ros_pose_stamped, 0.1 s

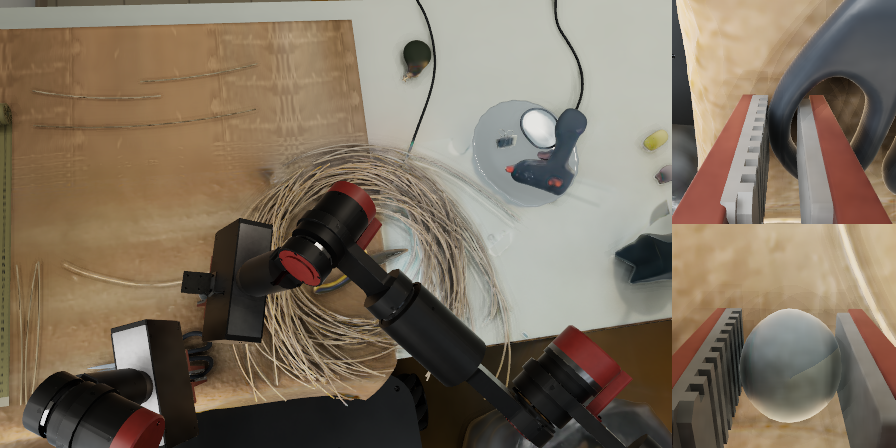R 407 122 37, 8 37 -93, 98 -21 0, 25. L 299 148 20, 3 -30 -95, 100 10 0, 8. Camera 292 71 792, 25 -18 -95, -14 -98 15
right_pose: {position: {x: 0.4072, y: 0.1219, z: 0.0365}, orientation: {x: -0.762, y: -0.618, z: -0.150, w: 0.121}}
right_gripper: {position: 0.0246}
left_pose: {position: {x: 0.2986, y: 0.1481, z: 0.0196}, orientation: {x: 0.663, y: 0.733, z: -0.101, w: 0.111}}
left_gripper: {position: 0.0079}

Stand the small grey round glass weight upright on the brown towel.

right_pose: {position: {x: 0.4071, y: 0.1219, z: 0.0335}, orientation: {x: -0.761, y: -0.620, z: -0.148, w: 0.123}}
right_gripper: {position: 0.0181}
left_pose: {position: {x: 0.2986, y: 0.1481, z: 0.0186}, orientation: {x: 0.665, y: 0.732, z: -0.103, w: 0.109}}
left_gripper: {position: 0.0000}
